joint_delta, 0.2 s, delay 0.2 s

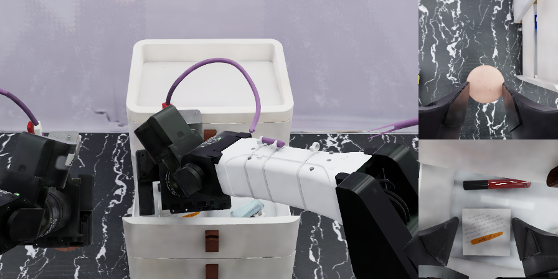R joints 46 122 101 -28 26 29, 416 44 109, 72 12 -68, 14 -99 -2, 90. L joints -22 73 48 -19 -17 -15, 329 214 132, 76 0 -66, 1 -100 0, 53. Camera -241 5 737, 80 -1 -60, 0 -100 1

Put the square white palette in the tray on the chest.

R498502486518502502497 L500500500500500500495
